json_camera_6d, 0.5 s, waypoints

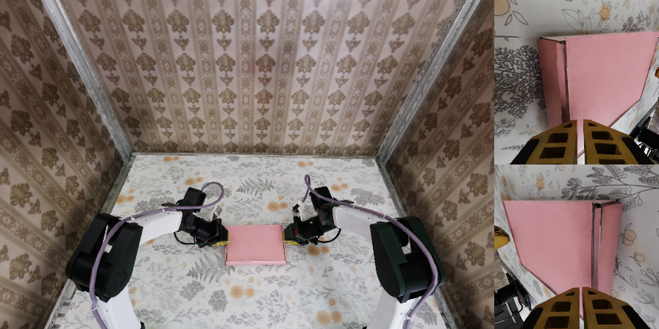R 129 252 860, -69 49 54, 73 47 50, 0. L -71 255 862, 68 49 55, 74 -49 -47, 0. Camera 856, 0 -67 -74
{"right": {"position": [0.129, 0.252, 0.860], "rotation": [0.005, -0.734, 0.679, 0.728, 0.468, 0.501], "gripper": 0.000}, "left": {"position": [-0.071, 0.255, 0.862], "rotation": [-0.033, -0.720, 0.694, 0.736, -0.487, -0.471], "gripper": 0.000}}

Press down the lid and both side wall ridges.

{"right": {"position": [0.129, 0.256, 0.865], "rotation": [0.006, -0.730, 0.683, 0.732, 0.469, 0.494], "gripper": 0.000}, "left": {"position": [-0.071, 0.258, 0.865], "rotation": [-0.028, -0.721, 0.693, 0.738, -0.482, -0.473], "gripper": 0.000}}
